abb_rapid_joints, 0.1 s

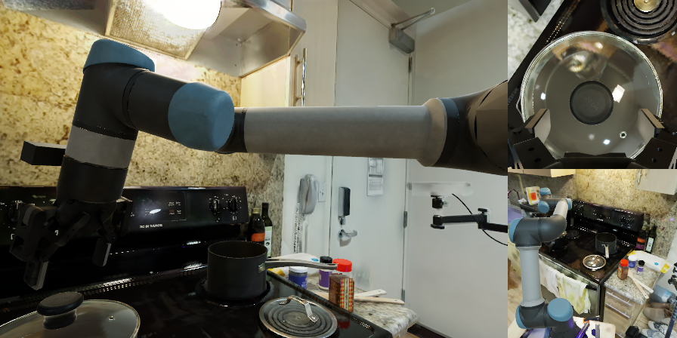R joints -140 -62 61 -104 -92 7, 494 583 259, 22 14 -96, 55 -84 0, 78. Camera 61 598 400, 80 -59 2, -59 -80 4
MoveAbsJ [-139.8,-61.8,61.2,-104.4,-92.0,6.6], vmax, fine, tool0;
g_MoveTo 77.9;

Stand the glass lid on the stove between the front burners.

MoveAbsJ [-139.9,-61.6,61.4,-104.8,-92.0,6.6], vmax, fine, tool0;
g_MoveTo 78.1;
